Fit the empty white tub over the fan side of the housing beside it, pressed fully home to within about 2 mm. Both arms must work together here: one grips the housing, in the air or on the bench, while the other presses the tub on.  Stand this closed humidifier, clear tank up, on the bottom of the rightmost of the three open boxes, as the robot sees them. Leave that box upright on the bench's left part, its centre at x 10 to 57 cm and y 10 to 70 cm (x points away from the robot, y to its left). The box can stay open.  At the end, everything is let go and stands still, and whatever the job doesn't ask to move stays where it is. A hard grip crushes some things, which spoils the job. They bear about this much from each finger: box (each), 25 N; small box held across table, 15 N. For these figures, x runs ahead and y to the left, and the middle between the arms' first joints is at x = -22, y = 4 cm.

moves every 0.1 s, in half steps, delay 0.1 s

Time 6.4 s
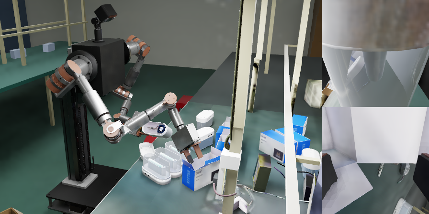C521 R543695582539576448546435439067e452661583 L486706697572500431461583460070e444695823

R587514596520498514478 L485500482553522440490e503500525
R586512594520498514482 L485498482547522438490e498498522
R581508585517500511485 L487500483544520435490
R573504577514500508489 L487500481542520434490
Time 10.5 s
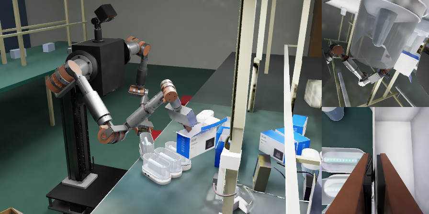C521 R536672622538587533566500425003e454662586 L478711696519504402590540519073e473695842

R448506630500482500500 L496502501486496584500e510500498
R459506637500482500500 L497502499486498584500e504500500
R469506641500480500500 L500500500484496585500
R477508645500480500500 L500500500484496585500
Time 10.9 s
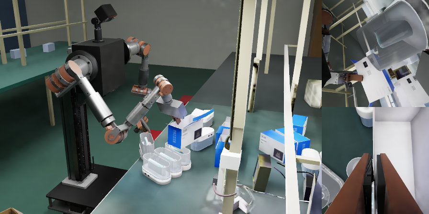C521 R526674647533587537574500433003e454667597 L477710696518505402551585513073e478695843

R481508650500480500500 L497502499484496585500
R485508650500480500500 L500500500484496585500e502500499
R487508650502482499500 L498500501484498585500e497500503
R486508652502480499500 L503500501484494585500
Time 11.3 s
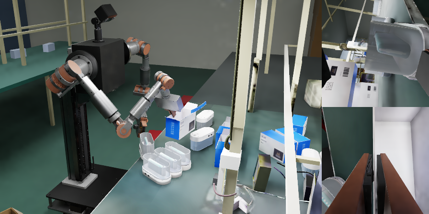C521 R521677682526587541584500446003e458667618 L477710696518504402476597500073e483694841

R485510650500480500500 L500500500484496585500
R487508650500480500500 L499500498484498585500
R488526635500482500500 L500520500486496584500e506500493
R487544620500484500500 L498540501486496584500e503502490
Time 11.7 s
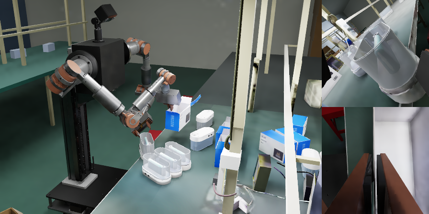C521 R519680715520587545591500459003e460663636 L478710696518504402420559488073e487694840

R490570576501490502500e496498518 L500546500484496585500
R493592534e491514486 L499544498484496585500
R498598507 L499544498493498543500e497504486
R496594500 L499544498
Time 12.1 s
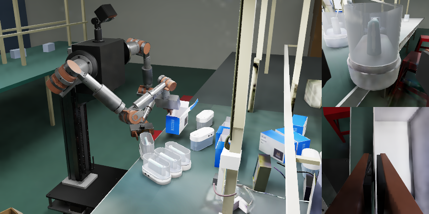C521 R518695729518587547593500464003e458663641 L478720696518504402402501482073e490693837

R497570497 L502526499
R497548499e498506484 L498506501
R500524500e506498487 Le476504511
R501504497 Le476504509
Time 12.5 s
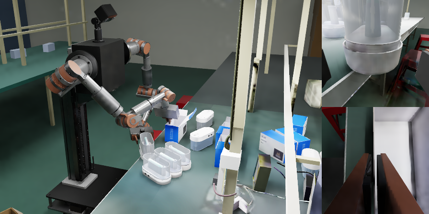C521 R517709730517587547594501465003e455667640 L477726696518505402402500482073e488694836

hold
hold
hold
hold
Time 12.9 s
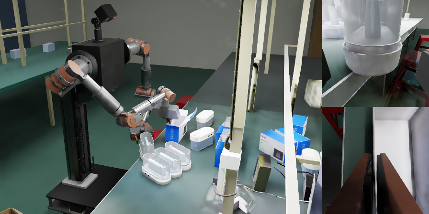C521 R517709729517587547594501465003e455667639 L477725696518505402402500482073e486694836

hold
hold
hold
hold
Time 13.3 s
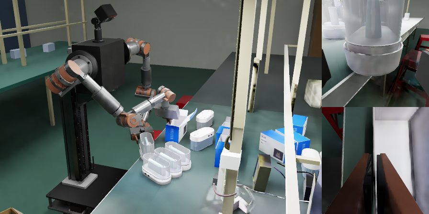C521 R517709729517587547594501465003e455667639 L478725696518505402402500482073e486694836

R500500500499498498519 L503500484
R500500500500498500519 L506498470
R498460494500500500511 L507496468
R497420491499500498506 L508498469501502502500e477506483
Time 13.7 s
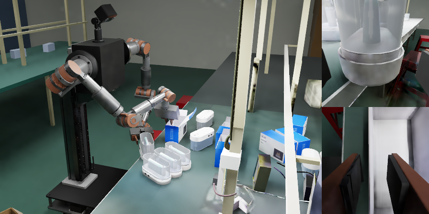C521 R517708728517587546594501465025e456666638 L478725692518505402402500482073e485695834

R483418466499492498506e532474459 L506498476e469508490
R470428441497486499500e530480436 L507498485
R457464405495478498500 L503500484
R441494385496470500500 L503500484
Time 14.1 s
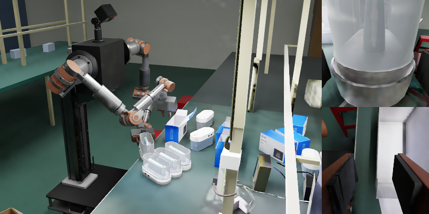C521 R511692719514587547596500472033e460663629 L479725687517505402402499483073e481696831

R435504377494470500500 L504500492e480504497
R435504377494470500500 L501500497e475504503
R437506376494470500500
R438504378494470500500
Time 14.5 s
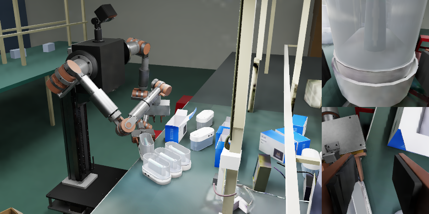C521 R497692693502589545600500496033e456666606 L479725686517505402401499483073e479696830

R438512384494472500500 L500500500499500498488
R442520389496474500500e451508414 L500500500500500500488
R467546433498484501500e452520450 L500500500500500500490
R490570478 L500500500499500498490
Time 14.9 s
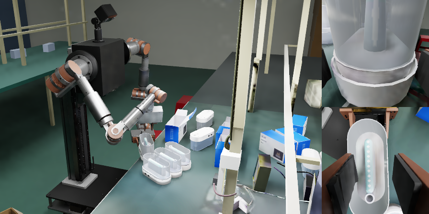C521 R484695670494591541599500516033e448667587 L479725686517505402401500483072e479696830

R493542492 L500500500500500500490
R495510498
hold
hold
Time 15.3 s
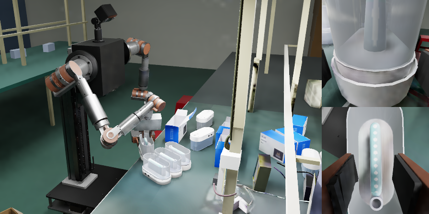C521 R482703668492591541599501517033e443670585 L479725686517505402401500483072e479696830

R504504492499498498500
R505508485499496496500
R503522490
R501534497
R498536501
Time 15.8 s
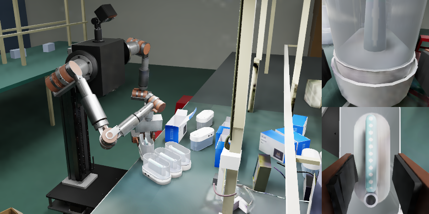C521 R484706666494591541598499519033e442670584 L479725686517505402401500483072e479696830

R498534501
R497532499
R497528499
R498516501
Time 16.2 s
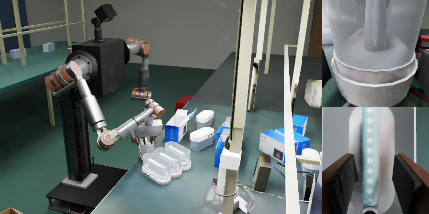C521 R484713666494591541598499519033e439672584 L479725686517505402401500483072e479696830

R500504500
R500500500500500500468
R500500500500500500468
R501500502500500500484
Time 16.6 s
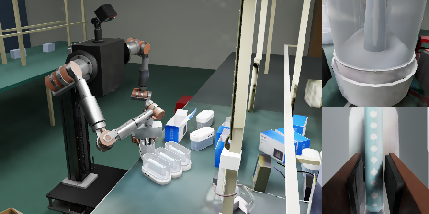C521 R484714666493591540598499518018e439673584 L480725686517505402402499482072e479696830

R500500500500500500484
R500500500500500500484
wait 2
R500502500 L500494500
R500504500 L500490500
L500490500
R500504500 L500488500
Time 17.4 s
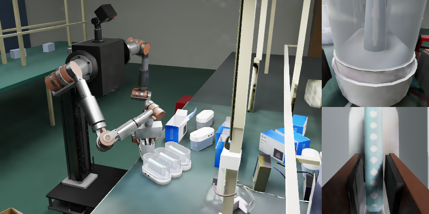C521 R484714666493591540598499519018e438673584 L480725686517506402402499482072e478696830

R500504500 L500488500
R500504500 L498486501
R499506498 L498486501
R499506498 L500486500
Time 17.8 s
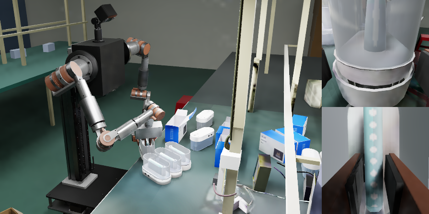C521 R484714666493591541598499519018e438673584 L480723687517507402402499483072e477697832

R500504500 L499490498
L499496498
R500504500
R500504500 L499496498
L499496498
L499496498
R500504500 L499496498
R500504500 L499494498
R500504500 L499496498
R501504502 L499496498
R501504502 L499496498
R500504500 L499496498
R500504500 L499496498
R500504500 L499500498
R500504500 L499506498
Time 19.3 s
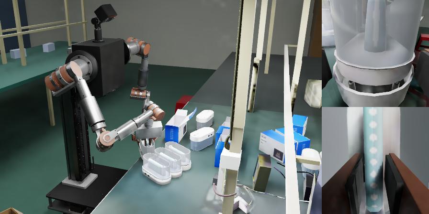C521 R484715666493591541598498520018e438673584 L480723687517507402402500483071e477697832

R500504500 L499508498
R500504500 L499508498
L500506500
hold
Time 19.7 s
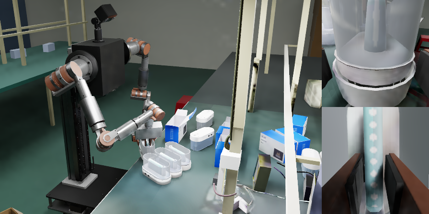C521 R484715666493591541598498519018e438673584 L480724687518506402402499482071e477696831

hold
hold
L499504498
R500500500 L499508498
L499510498
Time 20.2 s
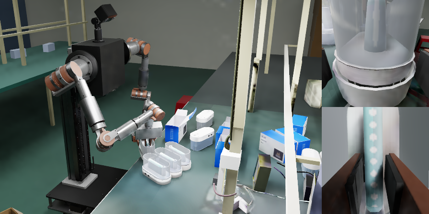C521 R484715666493591540598498519018e438673584 L480724687518505402402499482071e478696831

R500500500 L499510498
L500506500500500500514
hold
L498504505
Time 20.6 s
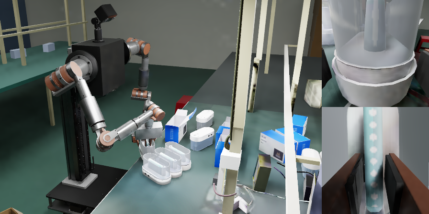C521 R484715666494591540598499519018e438673584 L480725686518505402402500482072e478696830

L495504510
L496506506503500503500
L498510501508500504500
L501508502508500504500
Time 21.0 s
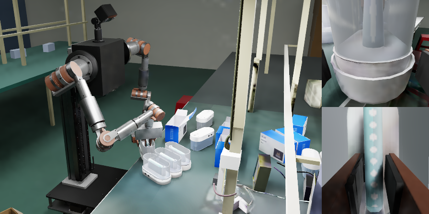C521 R484715666494591540598499519018e438673584 L479726687518507402402500482073e478697831

L501508502508500504500
L500506500
hold
hold
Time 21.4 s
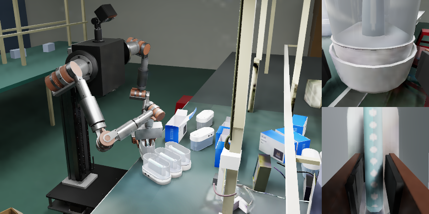C521 R484715666494591540598499518018e438673584 L479728687517512402402500483073e475697832

hold
L500500496
L501500491
L500500489
L502500489
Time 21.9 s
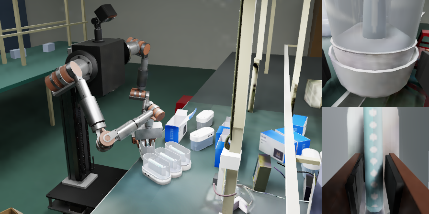C521 R484715666493591540598499518018e438673584 L480727686518511402402499482073e475697831

L502500493
hold
L497498499500500500488
L497500499500500500488
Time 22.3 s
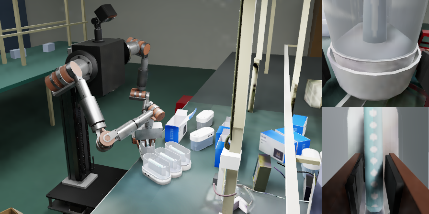C521 R484716665493592540598499518018e438673584 L480728685518512402402499482073e475697830

L500500500500500500489
L500500500500500500490
L500500500500500500490
hold
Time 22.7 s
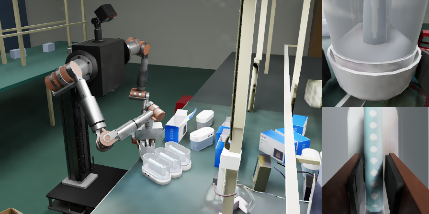C521 R484716665493592540598499518018e438673584 L480728685518512402402499482073e475697830

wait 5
L500494500
L499490498
L500490500
R500502500 L500490500
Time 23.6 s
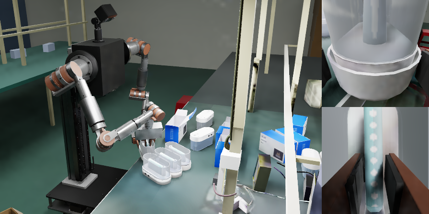C521 R484716666493591540598499518018e438673584 L480727685518513402402499482073e474697831

L498490501
L499488498
L499488498
R500502500 L499486498
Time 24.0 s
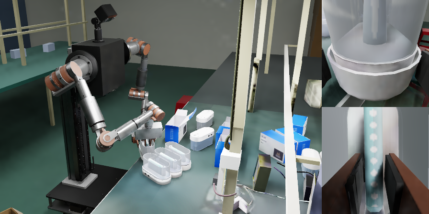C521 R484715666493591540598499518018e438673584 L480727686517514402402499482073e473697832

L499490498
L499496498
L499494498
L497494499
L499496498
L499496498
L497496499
L499496498
L499494498
L499494496
L499496496
L499496498
L499496498
R499504498 L499492498
R499504498 L499488498
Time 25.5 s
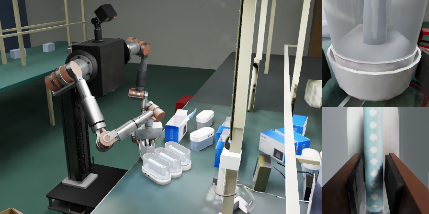C521 R484715666493591540598499518018e438673584 L480726686517514403402499482073e472697832

R502504499 L499488498
R500506500 L499488498
R500508500 L499492496
R501508502 L499496496
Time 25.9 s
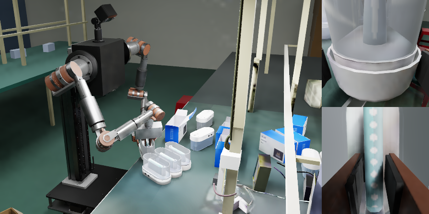C521 R484715666493591541598499518018e438673583 L480725686517514403402499482073e471697833

R501508502 L497494499
R501508502 L499494498
R501508502 L499494498
R501508502 L499494496
R501510502 L499496496
R501508502 L497496499
R501508502 L499494498
R501510502 L499494498
R501510502 L499496498
R501510502 L499496496
R501508502 L499496496
R501506502 L499500498
R501504502 L499508498
R500500500 L499510496
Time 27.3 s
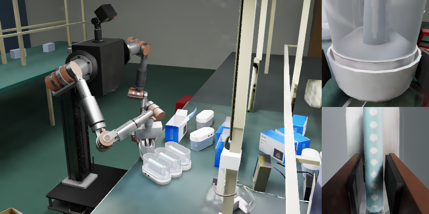C521 R484715666493591540598499518018e438673583 L480725686518513402402499482073e471697832

R500498500 L499512496
L499506503500500500514
L498500507
L498508505
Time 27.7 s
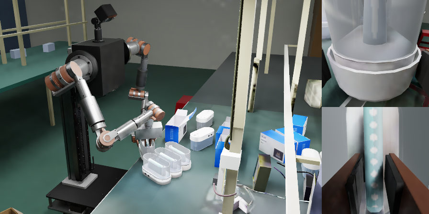C521 R484715666493591540598499518018e438673583 L479726686518512402402499482073e473697831

L499514503
L500510496
L503502490
L502500495
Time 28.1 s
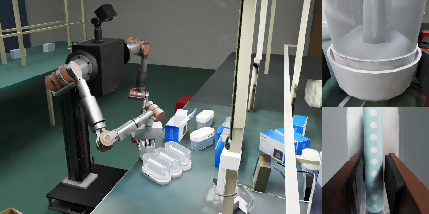C521 R484715665493592540598499518018e438673583 L479726686518512402402499482074e474697831

hold
L500500500500500500488
L500500500500500500488
L500500500500500500489
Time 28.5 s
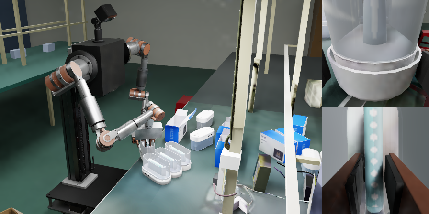C521 R484715665493592540598499518018e438673583 L480727685518512402402499482073e474697831

L500500500500500500489
L500500500500500500489
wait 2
R500502500 L500494500
R500504500 L500490500
L500490500
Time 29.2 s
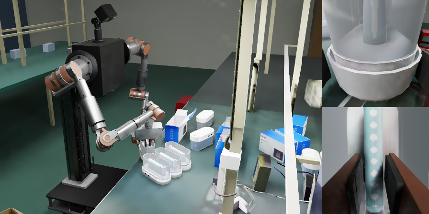C521 R484715665493592540598499518018e438673583 L480727685518513402402499482073e473697831

R500504500 L498488501
R500504500 L498488501
R500504500 L500486500
R500504500 L499490498
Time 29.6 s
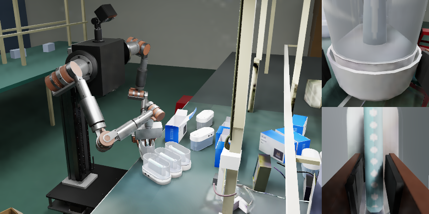C521 R484715666493591540598499518018e438673583 L480726686517514403402499482073e472697832

L499496498
R502504499 L499496498
R501504497 L499496498
R500504500 L499494498
L497496499
R499504498
R500504500 L499496498
L499496498
R500504500 L499496498
R500504500 L499494498
R502504499 L499496498
R500504500 L499496498
R500504500 L497496499
R502504499 L499496498
R500504500 L499496498
R500506500 L499504498
R500506500496498500490 L499512498
R500506500495498498490 L499516498
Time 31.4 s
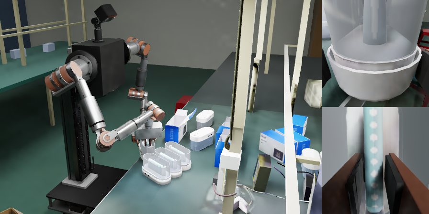C521 R484715666493591540598499518018e438673583 L480726686518513403402499482073e472697832

R500500500500500500490 L500500500
R500500500500500500490 L500500500
R504498494 L498498501
R499492498 L499492498
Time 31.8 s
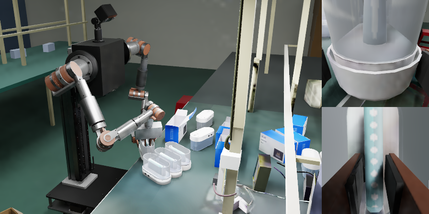C521 R484715666494592539598499518018e438673584 L479726686517513402402499482073e473697831

hold
hold
hold
hold
L500502504500500500514
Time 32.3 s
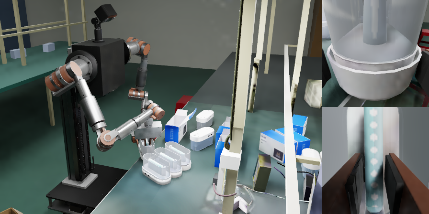C521 R483715666494592539598499518018e439673584 L479726686517513402402499482073e472697832

L499508509
L497506514
L496502518
R500504500 L497500520
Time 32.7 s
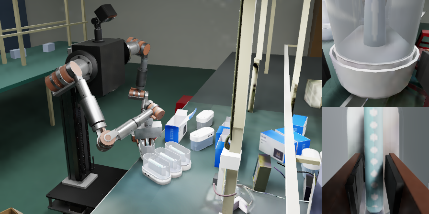C521 R484715666494592539598499518018e439673584 L479725687518512402402499482074e473697833

R500506500 L495502521
R500506500 L499502513
R500506500 L500502504
R500504500
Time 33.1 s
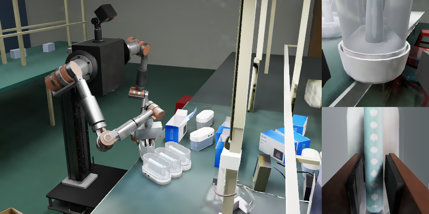C521 R484715666494592539598499518018e438673584 L479725690518512402402499482074e473696836

hold
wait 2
R500494500 L500504496
R500488500 L501508491
R500486500 L500510489
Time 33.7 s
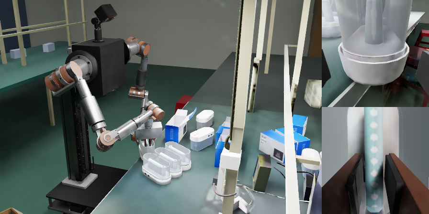C521 R484716666494592539598499518018e438673584 L479726690518512402402499482074e473696835

R500484500 L500510489500498500500
R501490502 L502506489e491502486
L501504487
L503502486
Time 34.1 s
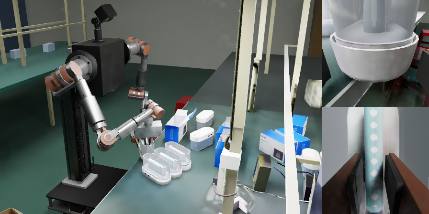C521 R483714666493592539598499518018e439672584 L479727688518512402402499482074e472697833

L503500484
L503498490
hold
L500500500500500500488
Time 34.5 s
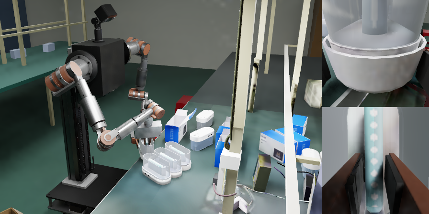C521 R483714665493592538598500518018e439672584 L479727685518512402402499482074e472697830

L500500500500500500488
L500500500500500500489
L500500500500500500489
L500500500500500500489
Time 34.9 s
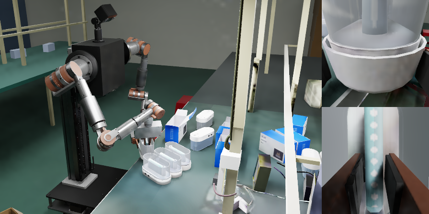C521 R483714665493592538598500518018e439672584 L479727685518512402402499482073e472697830

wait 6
R500502500 L500498500
R500506500 L500494500
R500506500 L500494500
R500506500 L500494500
R500506500 L500492500
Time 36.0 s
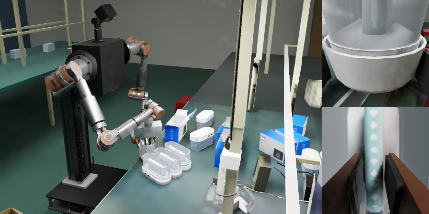C521 R484714665494592538598499518018e439672584 L479727685518513403402500482073e472697831

R500506500 L500492500
R500506500 L500494500
R500506500 L500492500
R499504498 L499494498
